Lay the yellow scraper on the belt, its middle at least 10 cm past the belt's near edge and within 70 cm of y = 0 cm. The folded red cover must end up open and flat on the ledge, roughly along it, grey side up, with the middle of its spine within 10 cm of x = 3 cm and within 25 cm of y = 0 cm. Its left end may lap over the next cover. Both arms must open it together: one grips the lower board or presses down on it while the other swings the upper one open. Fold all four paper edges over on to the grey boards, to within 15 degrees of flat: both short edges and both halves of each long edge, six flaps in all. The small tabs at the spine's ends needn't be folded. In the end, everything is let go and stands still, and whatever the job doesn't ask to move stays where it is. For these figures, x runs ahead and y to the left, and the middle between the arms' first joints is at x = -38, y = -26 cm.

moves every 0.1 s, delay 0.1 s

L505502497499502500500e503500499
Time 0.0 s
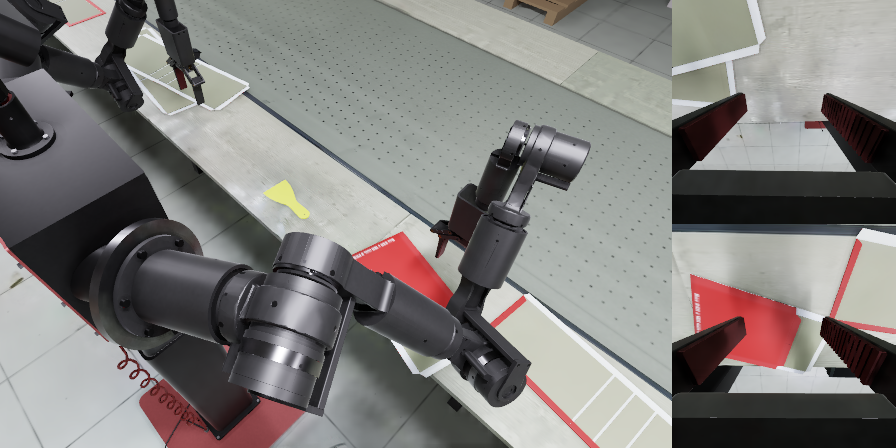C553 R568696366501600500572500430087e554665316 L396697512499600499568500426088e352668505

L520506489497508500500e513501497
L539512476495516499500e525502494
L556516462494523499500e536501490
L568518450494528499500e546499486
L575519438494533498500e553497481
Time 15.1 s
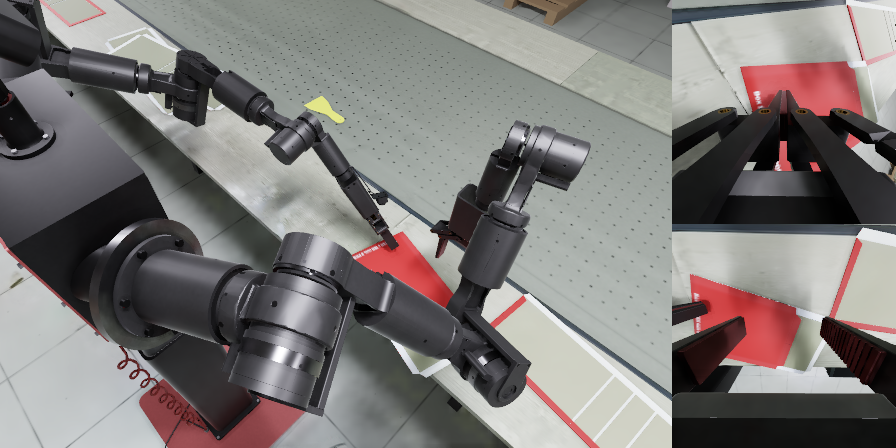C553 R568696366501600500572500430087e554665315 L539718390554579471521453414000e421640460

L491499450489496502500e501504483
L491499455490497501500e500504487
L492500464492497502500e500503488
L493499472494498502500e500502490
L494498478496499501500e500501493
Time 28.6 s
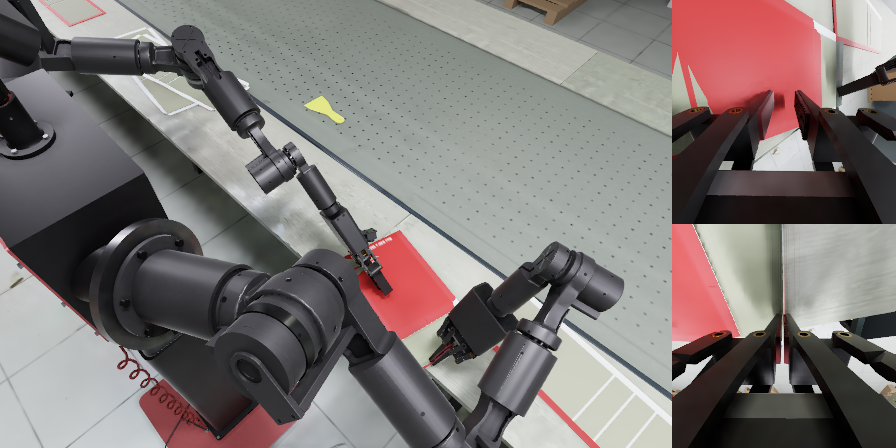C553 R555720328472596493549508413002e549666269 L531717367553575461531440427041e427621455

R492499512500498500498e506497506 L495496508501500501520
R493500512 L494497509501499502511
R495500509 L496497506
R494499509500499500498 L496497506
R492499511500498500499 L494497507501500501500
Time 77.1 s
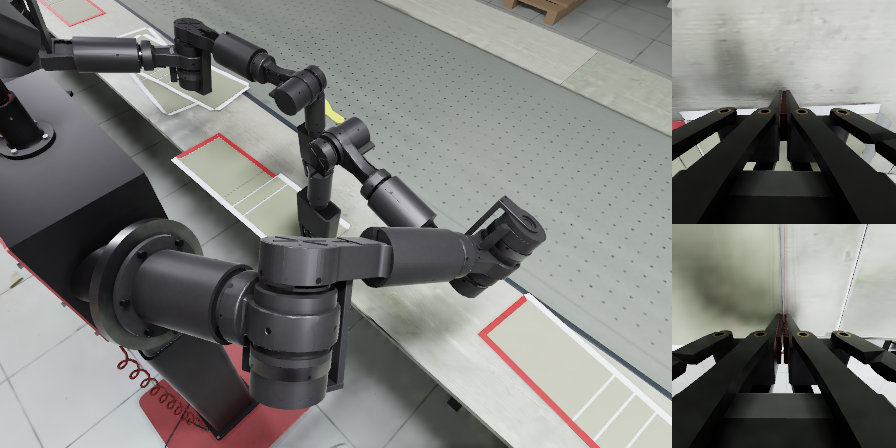C553 R490722391493600506571509430001e558643335 L491722440501600500569499428000e420629477

L497498498
L498496498
L497496498
L497496498
L497496498
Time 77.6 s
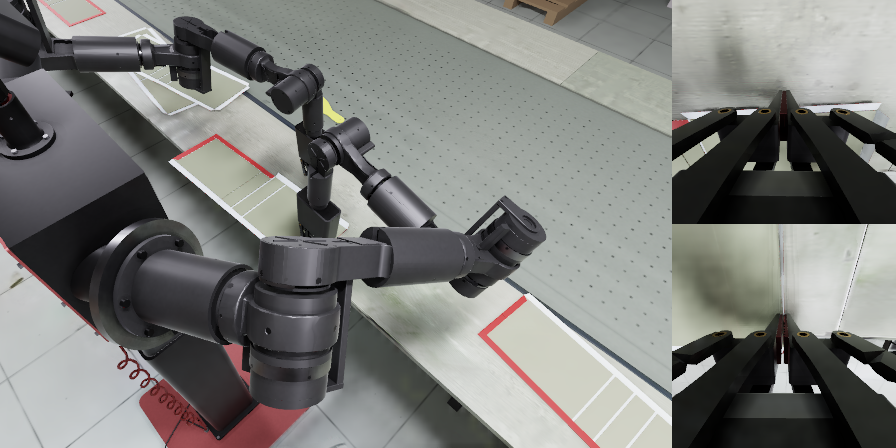C553 R490722391493600506571509430002e558643335 L490721439501600500569499428000e420628478

L496496497
L495497495
L495498494
L494500494
L493501494
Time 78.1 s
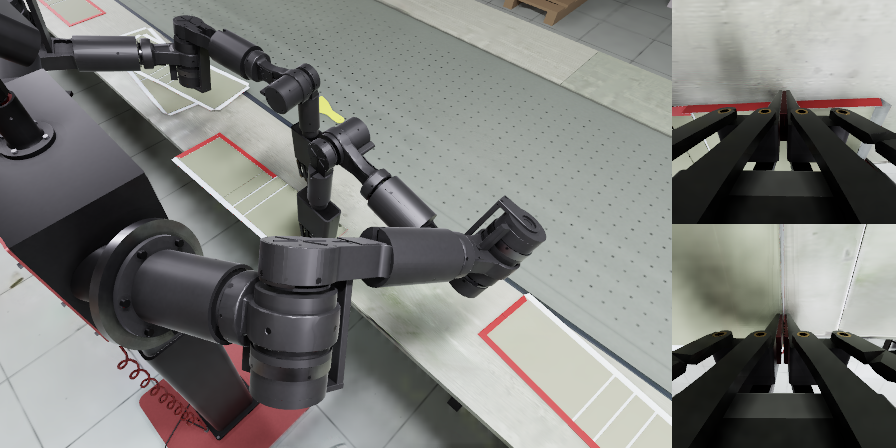C553 R491722391493600506570509429002e558643335 L487720436500600499569499428000e419628478

L494502494
L494503494e501498499
L496503496
L497503497
L498504498
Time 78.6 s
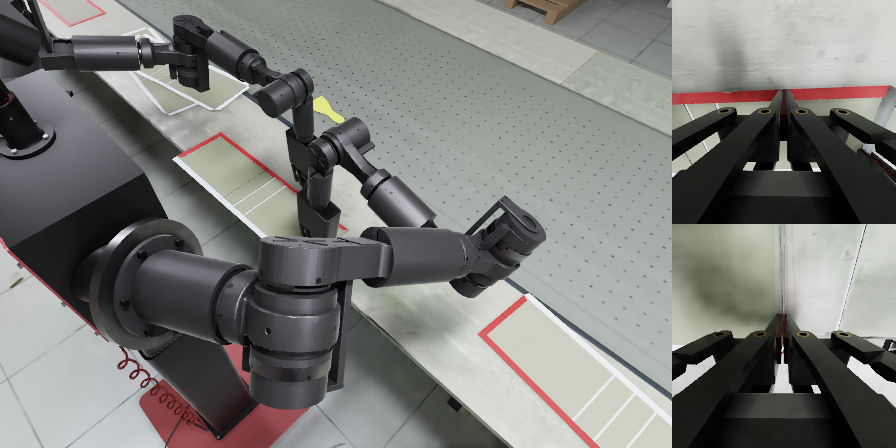C553 R491722391493600506570509429002e558643335 L484721433500600499569499428000e419629479

L500505500
L500503500
L500501500
L500493500
L500486500
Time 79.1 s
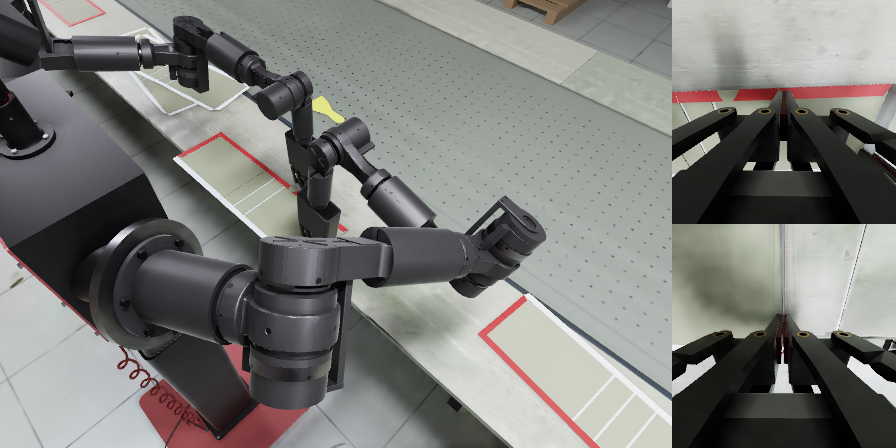C553 R491722391493600506570509429001e558643335 L484722434500600499569500428000e419628480

L501478500
L501472500
L501469500
L501469500
L501483500
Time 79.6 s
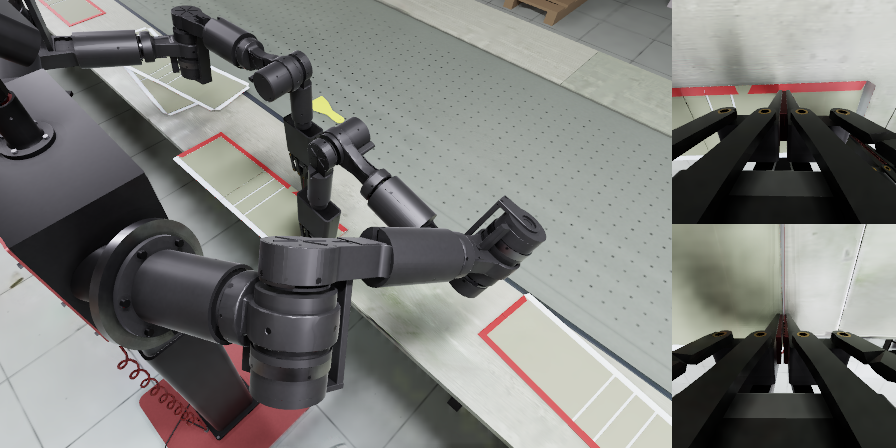C553 R491722391493600506570509429001e558643335 L484708434500600500569500428000e420623480

L501495500
hold
hold
L497502498501500500500e500501499
L489506494e499504501
L477511488501500501500e496509504
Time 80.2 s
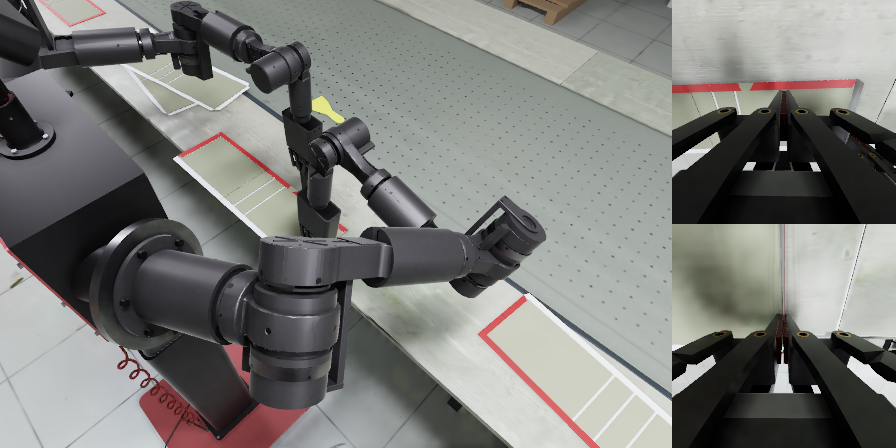C553 R491722391493600506570509429001e558643335 L483707432500600500569500428000e419623481

L467515484502500501500e494514505
L459518481e492517507
L453518479e491518508
L450516478e490519508
L449514478e490519507
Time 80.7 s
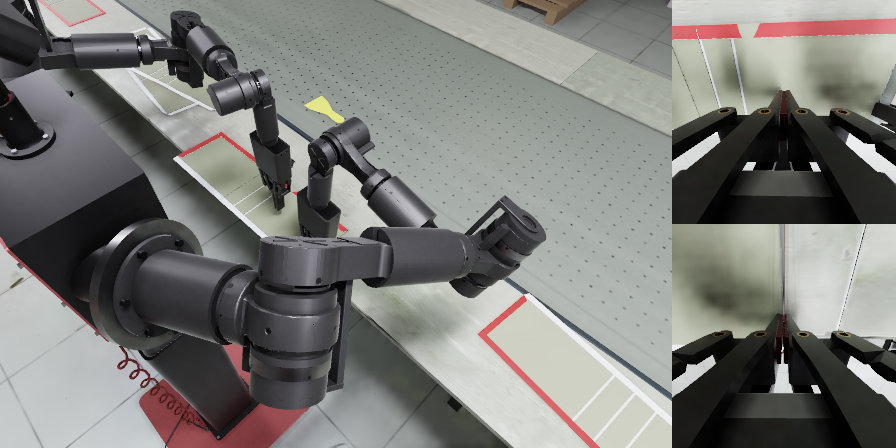C553 R491722391493600506570509429001e558643335 L458716421500600501570501429000e415631485

L451511480499502500500e490517506
L456507483e490514506
L466504487498501500500e492511505
L480502492e495507504
L492501497e498503502
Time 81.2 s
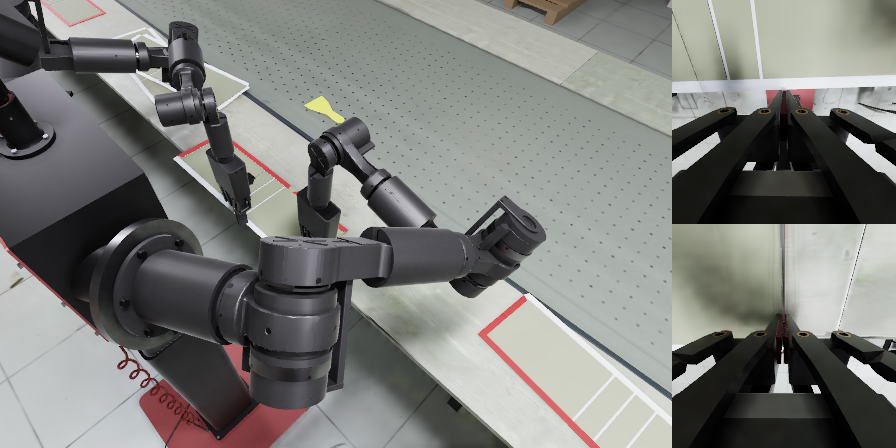C553 R491722391493600506570509429001e558643335 L441718414500600499569500428000e412637487

hold
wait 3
L500505499
L500509499
L500511500
L501512501
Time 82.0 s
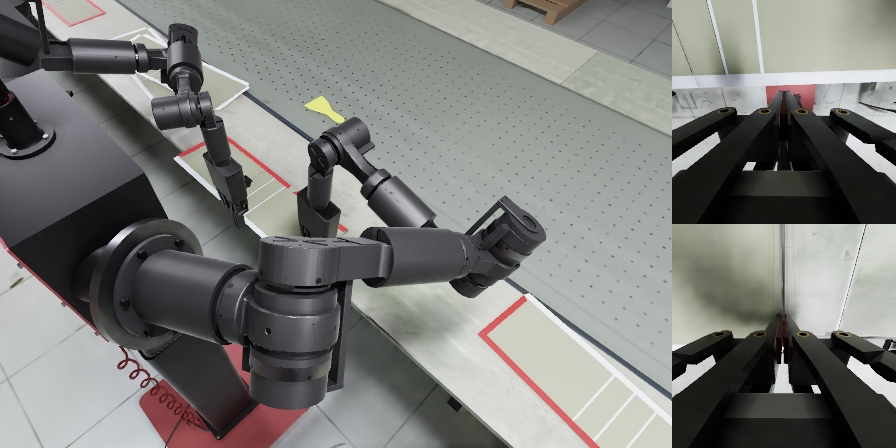C553 R491722391493600506570509429001e558643335 L441721414500600499569500428000e411638488

L503507504
L504502506
L504498505
L502497504
L502496504
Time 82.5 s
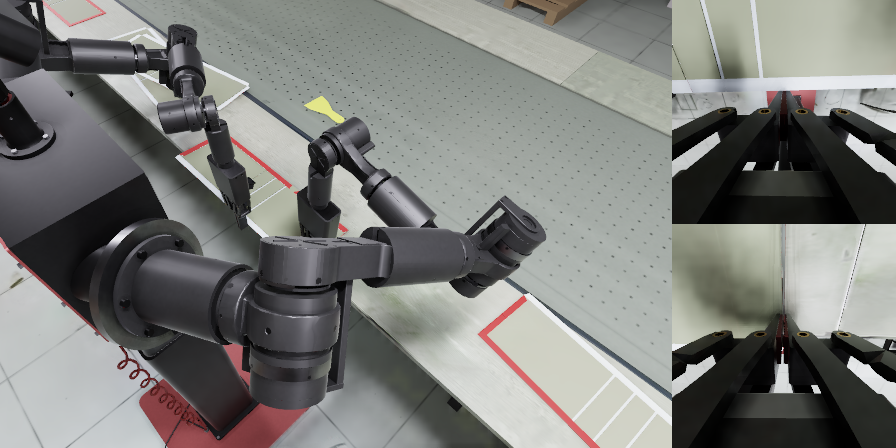C553 R491722391493600506569509429001e558643335 L442723416499600499569500428000e410639489

L503495504
L503495504e498503501
L503495504e498503501
L504495504
L505496505
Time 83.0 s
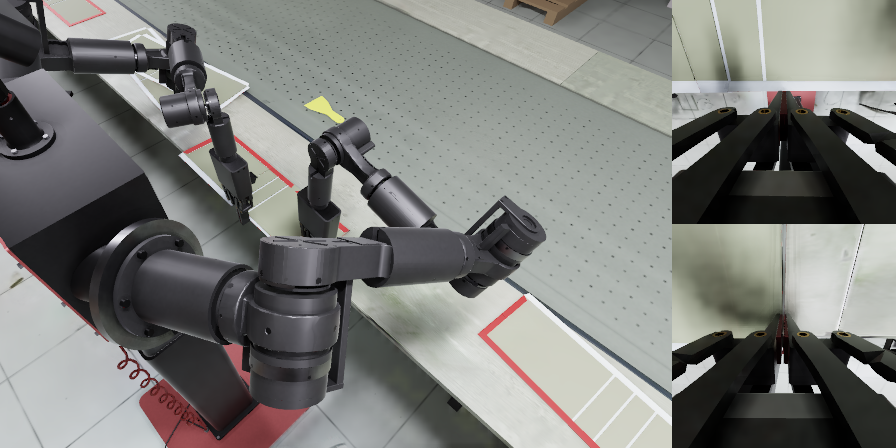C553 R491722391493600507569509428001e558643335 L444720418499600499569500427000e409638490

L506498506
L507500507
L506502506
L506503506
L505503505
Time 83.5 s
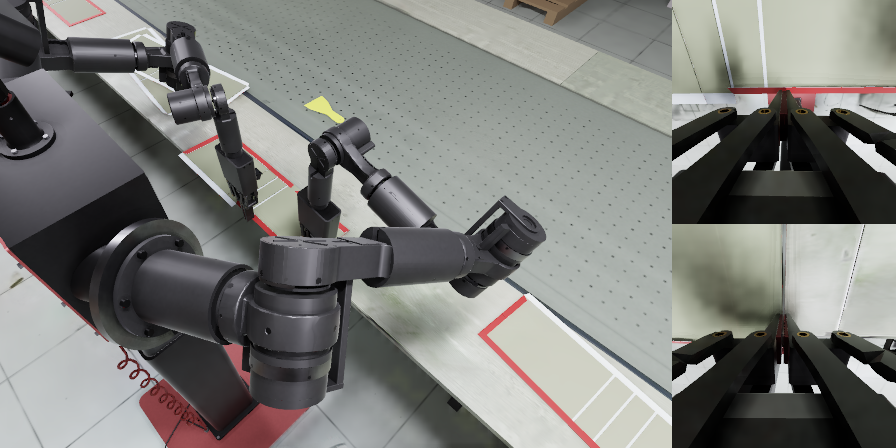C553 R491722391493600507569509428001e558643335 L447720421499600500569500427000e409638490

L503503503
L501504501
L501504500
L500503500
hold
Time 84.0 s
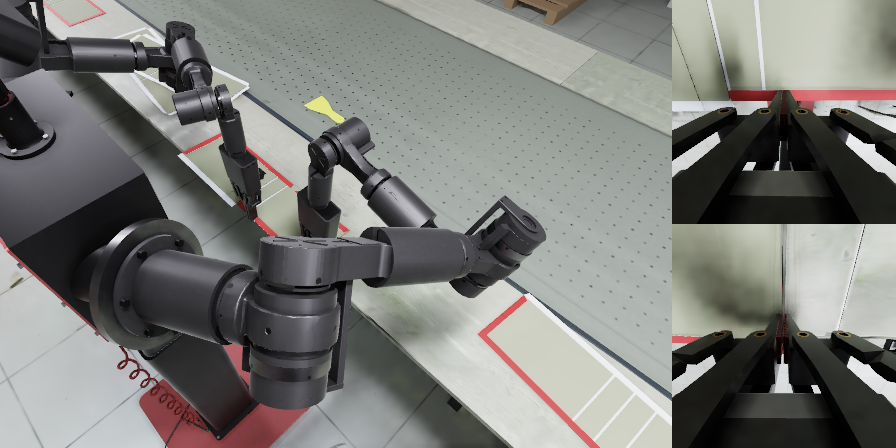C553 R491722391493600507569509428001e558643335 L448722422500600499569500428000e409638491

L500493500
L500485500
L500472500
L501462500
L502476500
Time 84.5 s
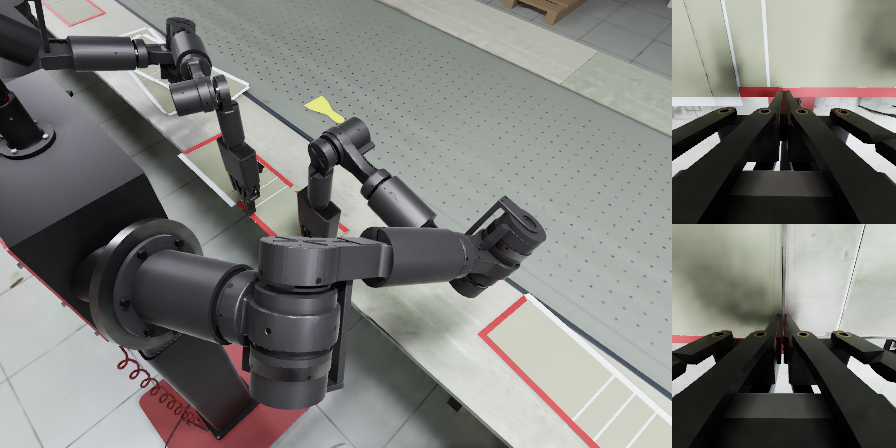C553 R491722391493600507569509428001e558643335 L448712422499600500569501428000e410635491

L502493500
hold
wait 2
L494503505e495503506
L478510517e481510520
L458517531e464516534
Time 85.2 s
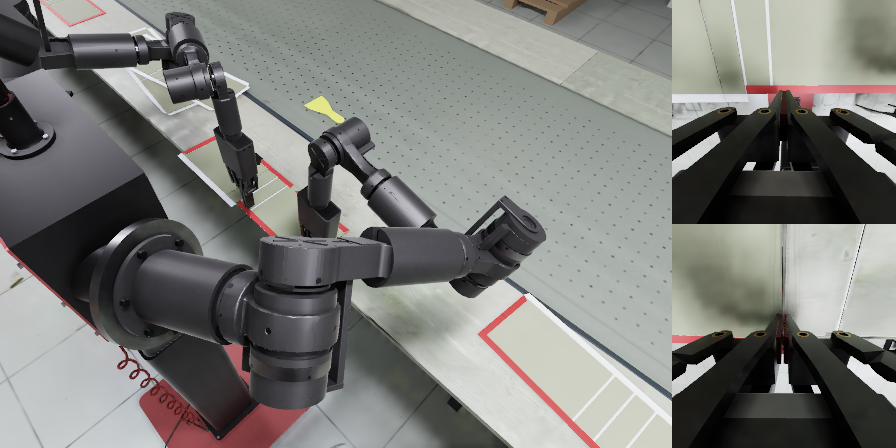C553 R491722391493600507569509429001e558643335 L444711425500600499569499428000e405639493

L442520537e451518542
L435517535e445516540
L440512528e450511532
L457508512e472481530
L465509499496494503500e501418560
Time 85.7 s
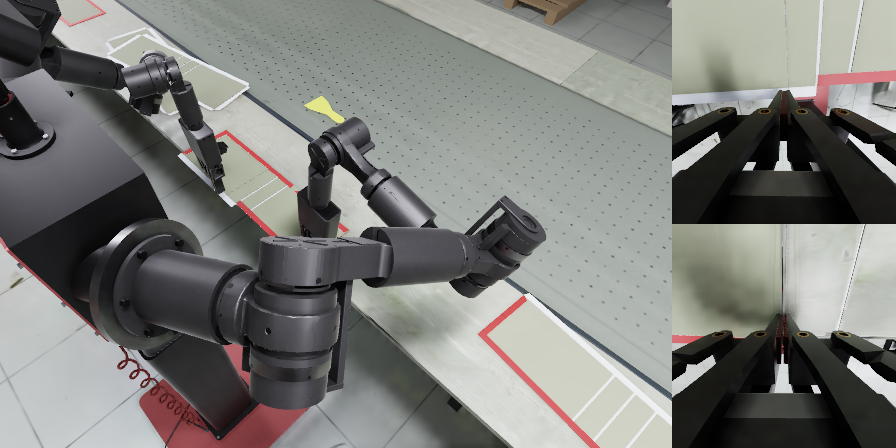C553 R491722391493600507569509429001e558643335 L421717443502600503566501424000e380666491

L480506490496494502500e533357621
L496501492e554329666
Le559323682
Le558324680
Le557325678
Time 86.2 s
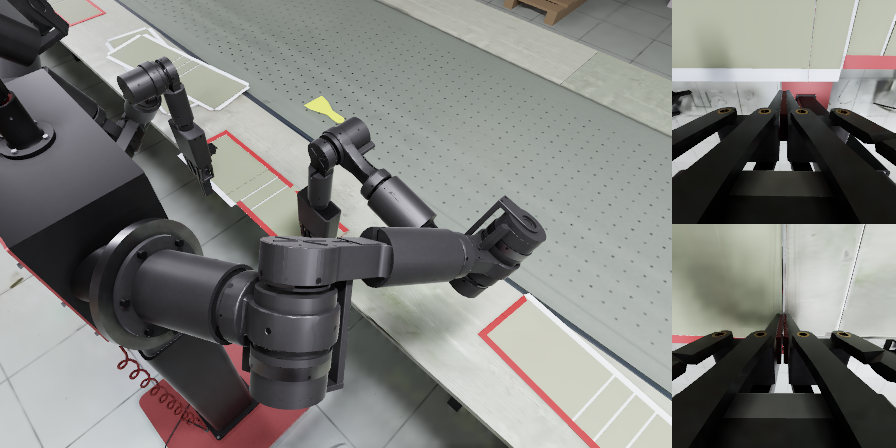C553 R491722391493600507569509428001e558643335 L416719440499600500570501428000e368685467

Le557325678
L501504502e492506487
L503509504e489505494
L502512501
L502512503
L503507505e497496516
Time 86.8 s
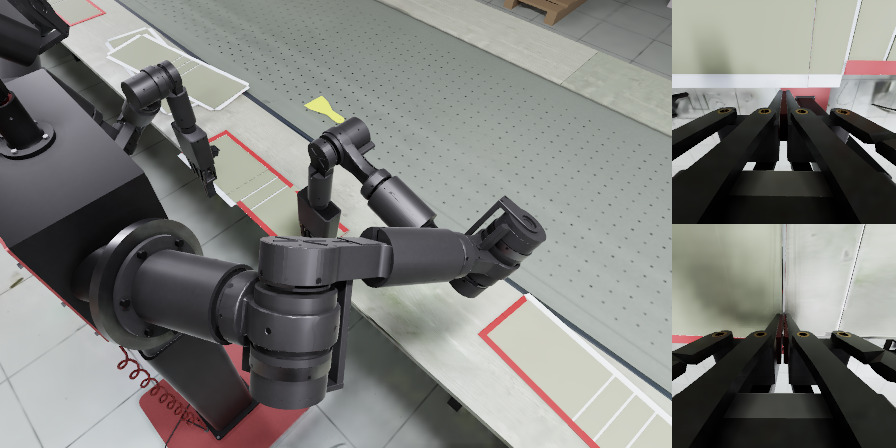C553 R491722391493600507569509428001e558643335 L417722441501600499570499428000e366686467

L503502506e502494517
L503498507
L503496505
L503496504
L503495504
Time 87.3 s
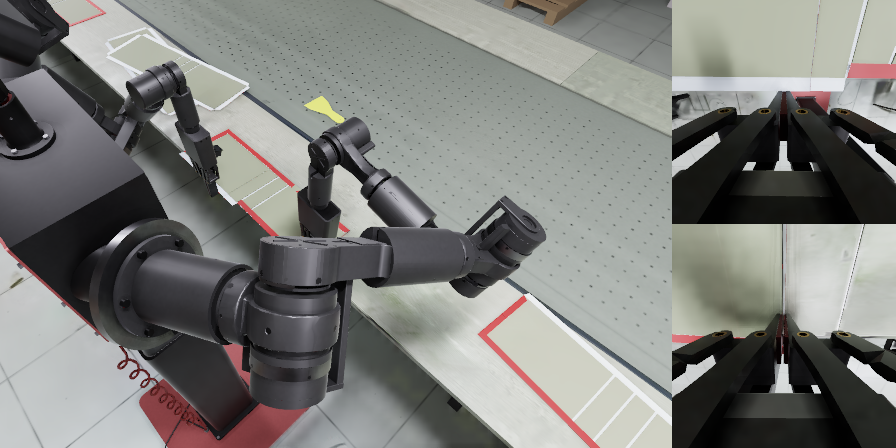C553 R491722391493600507569509428001e558643335 L418722443500600499569499428000e367684472

L503495504e506494511
L504495504e506493513
L504495506
L505495505
L506498506
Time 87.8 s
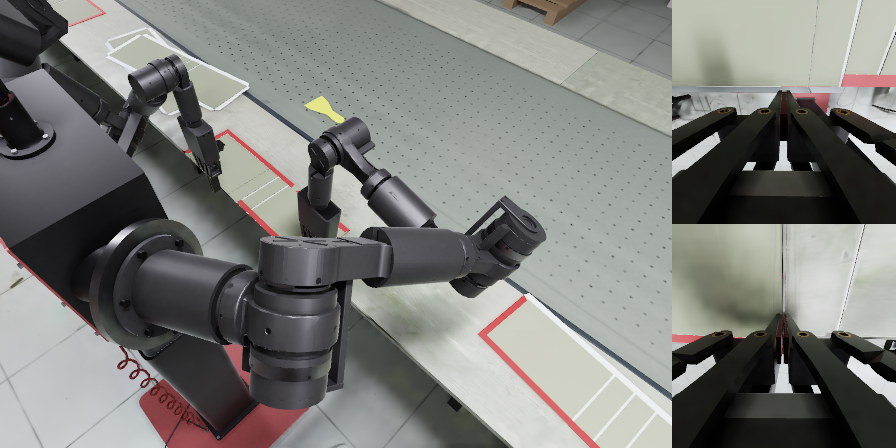C553 R491722391493600507569509428001e558643335 L420720446500600500569500428000e369682475

L507500507
L507502507e502495512
L506503506e501495512
L504503505
L503503503
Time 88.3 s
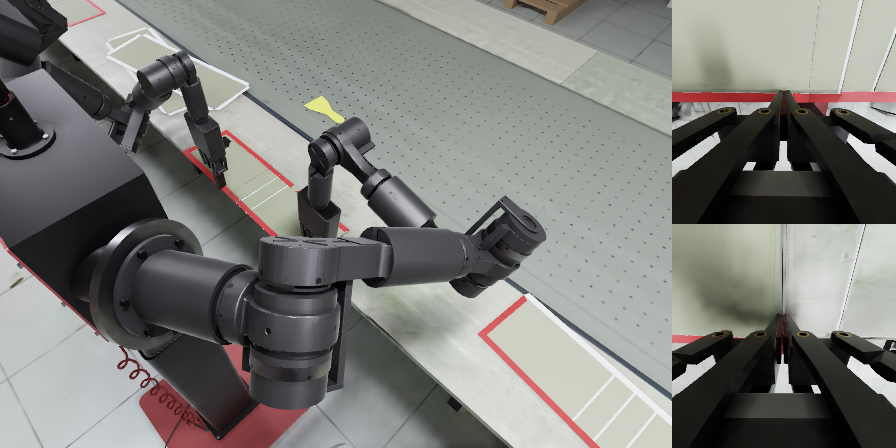C553 R491722391493600507569509429001e558643335 L423721449500600500570500428000e370680478

L502503502
L501504501
L500503500
hold
L500493500
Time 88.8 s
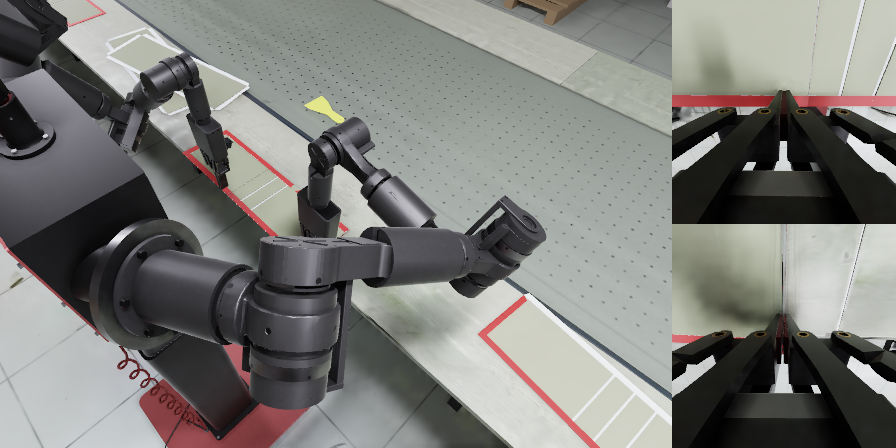C553 R491722391493600507569509429001e558643335 L424722449500600500570499428000e371680479

L500485500
L500472500
L501462500
L502475499
L503492498e506494506
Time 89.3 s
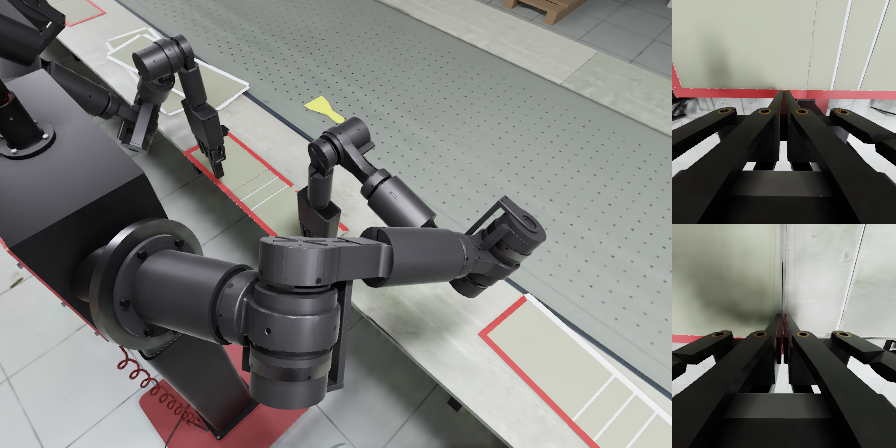C553 R491722391493600507569509429001e558643335 L424710449500600500570500428000e378678478

Le501496508
hold
hold
hold
L505502499e502498501
L520507496499501501500e508495501
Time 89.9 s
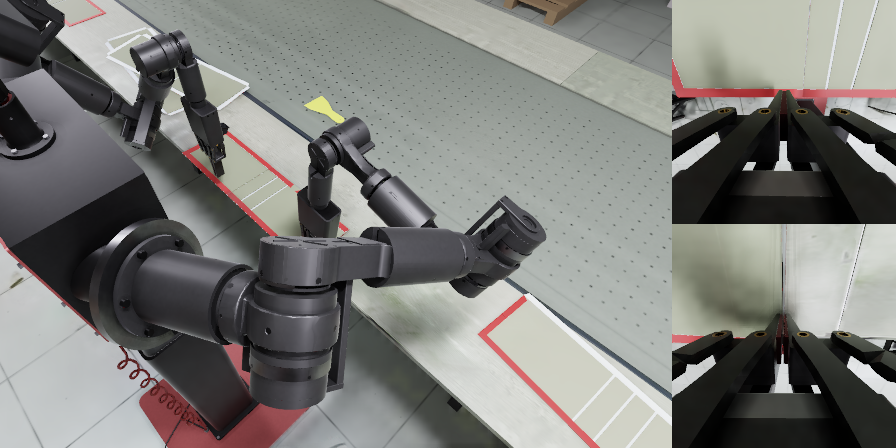C553 R491722391493600507569509429001e558643335 L425710449500600499570500428000e381676478

L537513493e516491500
L547517494e520489499
L549518497e520488499
L543516500501499499500e518489499
L527510502e511493500
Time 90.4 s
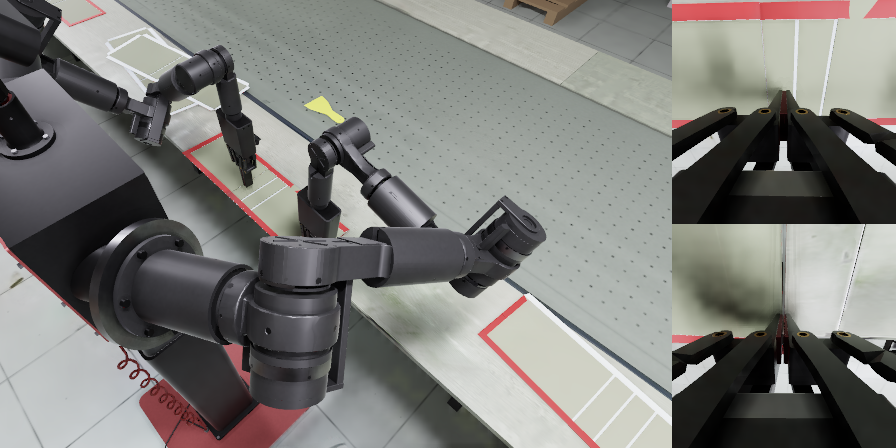C553 R491722391493600507569509429001e558643335 L447718447500600499569500428000e388672478

L510504501e505497500
L502501500
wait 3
L500501500
L500502500
L500502500
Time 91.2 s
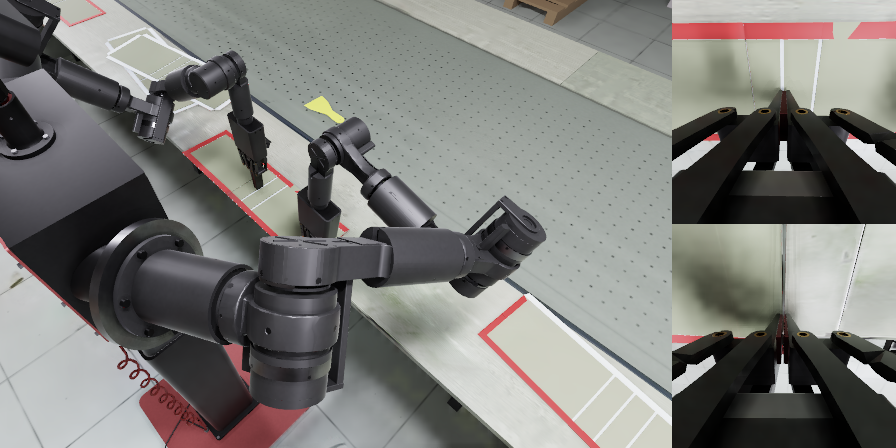C553 R491722391493600507569509429001e558643335 L449719447500600499569499428000e390670479

L500503500
L500503500e500496508
L500503500e500495509
L500502502
L500502501
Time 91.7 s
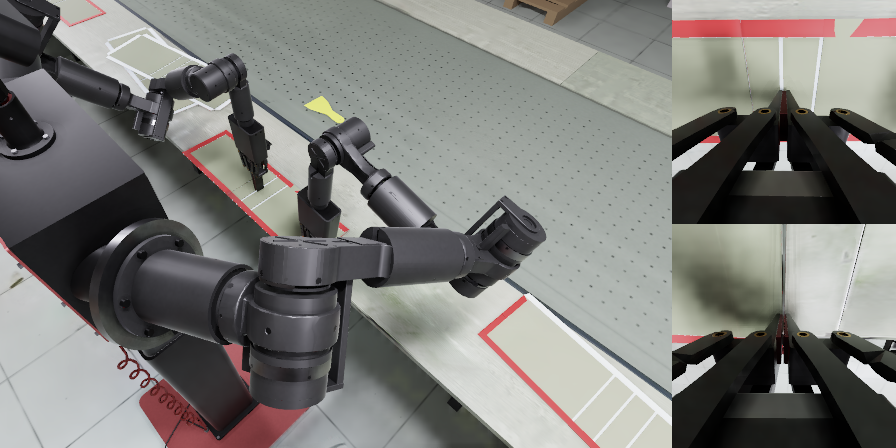C553 R491722391493600507569509429001e558643335 L449721447500600499569500428000e389670480

L500502500
L500503500
L500503500
L500502500
L500502500e500497506
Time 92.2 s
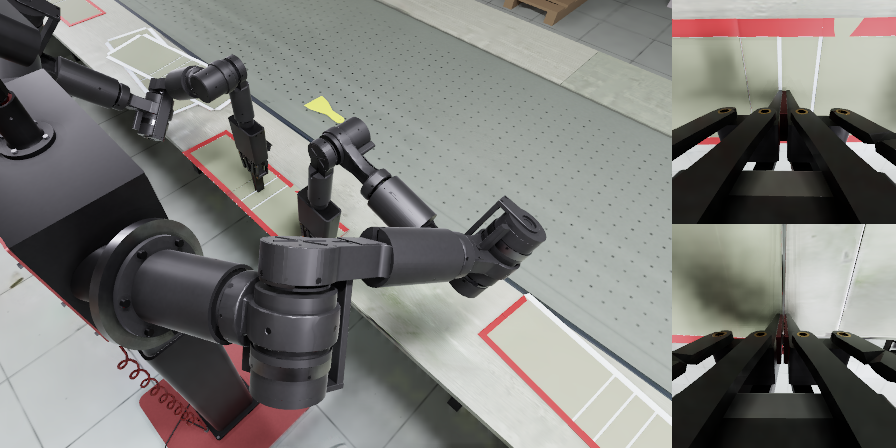C553 R491722391493600507569509429001e558643335 L450722447500600499569499428000e389670481

L500503500e500496507
L500503502
L500500500
L500500500
hold
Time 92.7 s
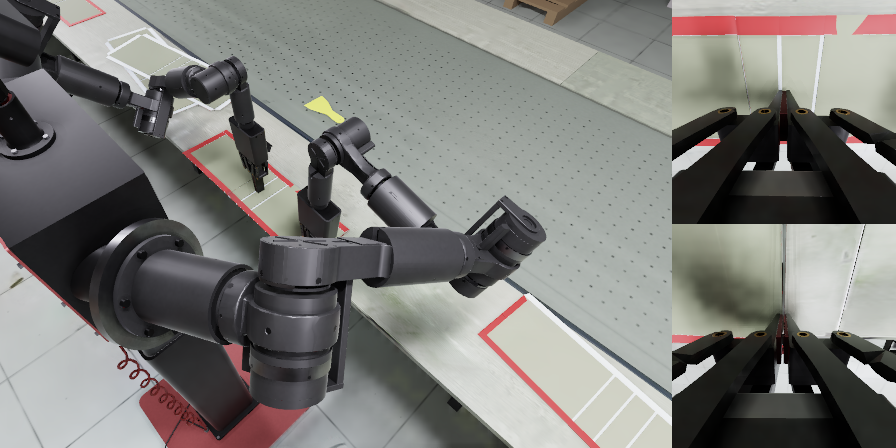C553 R491722391493600507569509428001e558643336 L450722447500600499569499427000e389669482

hold
R500497500500500500514 L500501500
R499495501500500500508 L500502500
R498493503500500500516
R496491504500500500510
R494493506501500500511e499491509
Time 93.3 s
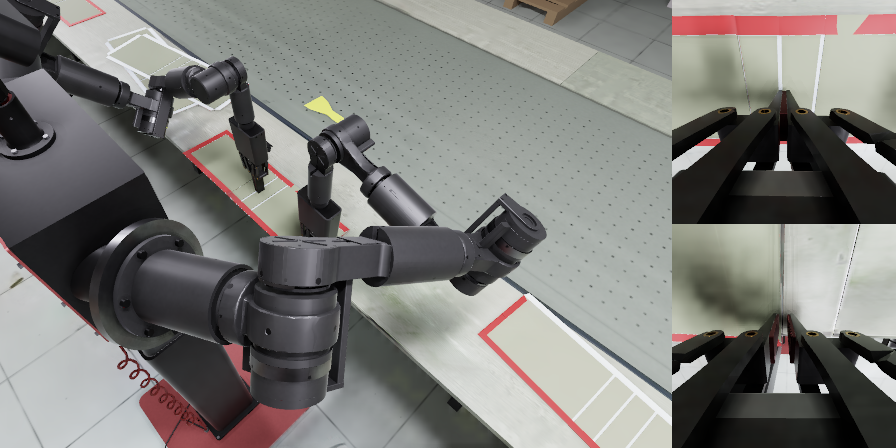C553 R491720391494600506570508429016e558642337 L450722447501600499569499427000e389669482

R494497507501500500506e499491509
R495500506
R495501506
R495502505
R495503505
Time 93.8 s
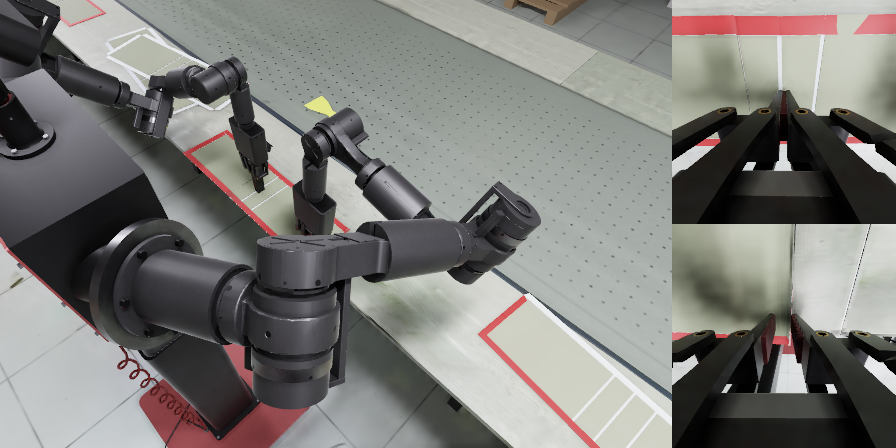C553 R489720393495600506570508429020e557640340 L450722447501600499569499427000e389669482

R496503504
R498503502e501494503
R499503501e502492502
R500502501 Le500497505
Le500497505
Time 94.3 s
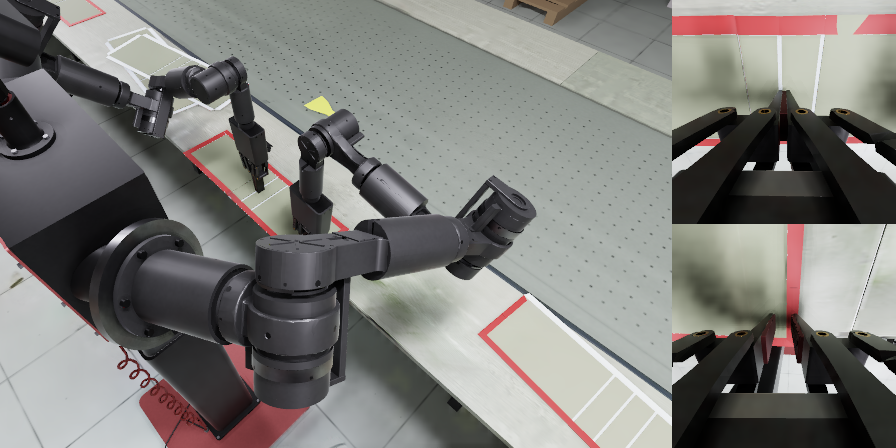C553 R487721394494600506570508429020e556639342 L450722446501600499569499427000e389669482

hold
R500493501 L500493500
R500485501 L500486500
R504468505500500500540e505479508 L500469500500500500540
R509454510500500500540e505472510 L500455500500500500540
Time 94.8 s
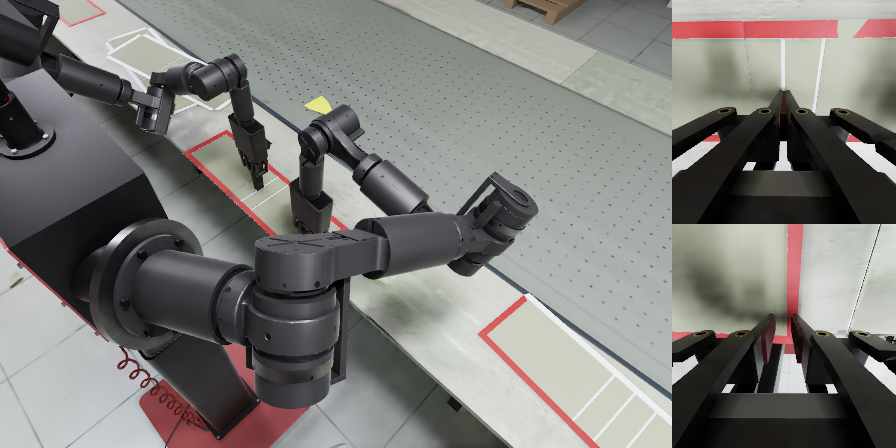C553 R488715395494600505570508429031e557635343 L449717447499600500569501428007e392666483

R511448513501500500540 L502449500500501499540
R510449513501500500536 L502449499500501499540
R506470508501500500524 L502470499500500500540
R502491503500500500513 L502491499500500500534
L500499500500500500518
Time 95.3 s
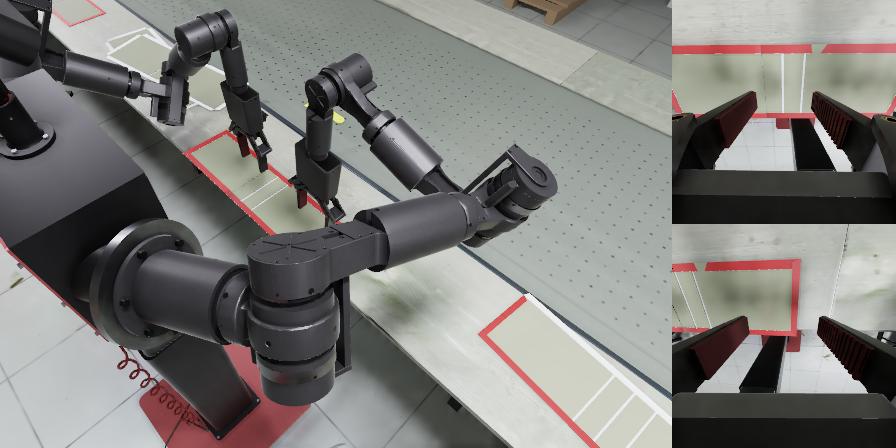C553 R492696400494600507569509428085e558625347 L450698447500600500569500428082e401659482

L500500500500500500506
hold
hold
hold
hold
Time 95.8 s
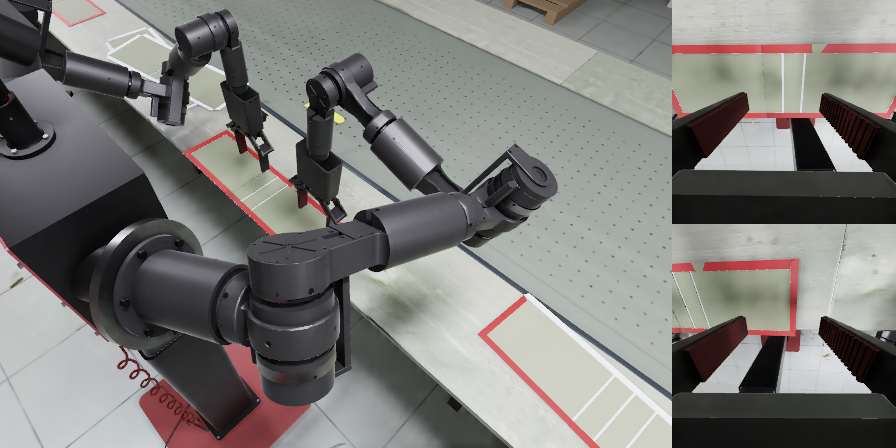C553 R492696400494600506569509428085e558625347 L450698447500600500569500428084e401659482

hold
hold
hold
hold
hold
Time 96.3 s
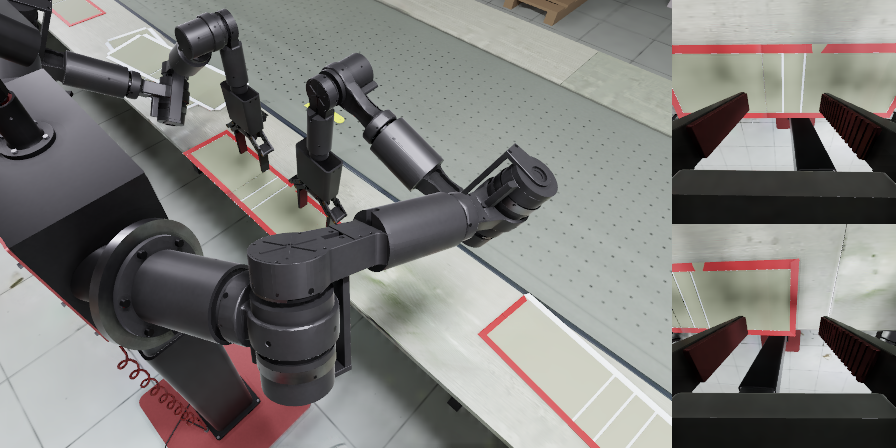C553 R492696400494600506569509428085e558625347 L450698447500600500569500428084e401659482

hold
hold
hold
hold
hold
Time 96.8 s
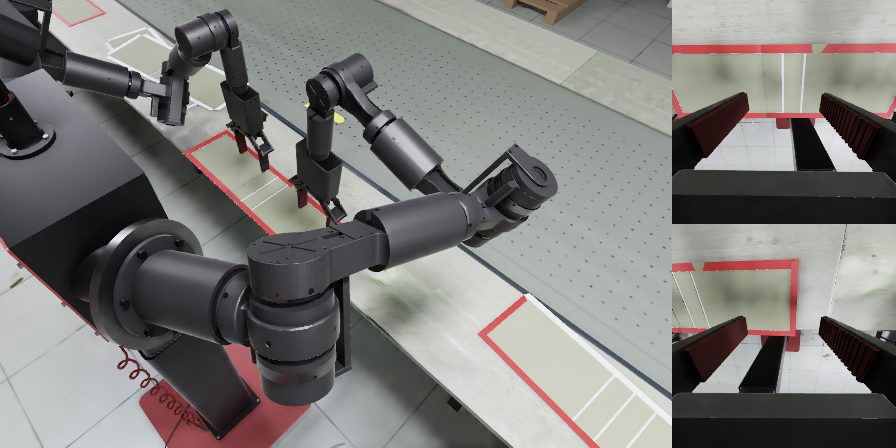C553 R492696400494600506569509428085e558625347 L450698447500600500569500428084e401659482

done
